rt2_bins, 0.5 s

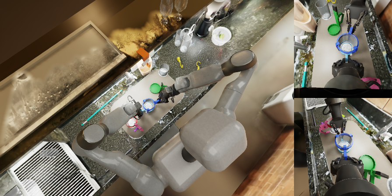R 350 -136 39, 16 46 -87, 95 -32 1, 13. L 373 -3 18, 1 -35 -94, -100 1 -2, 14. Camera 132 133 1272, 23 -18 -96, -62 -79 0

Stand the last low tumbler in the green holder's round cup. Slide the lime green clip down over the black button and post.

0 126 129 128 129 129 128 1 126 128 128 130 129 128 56
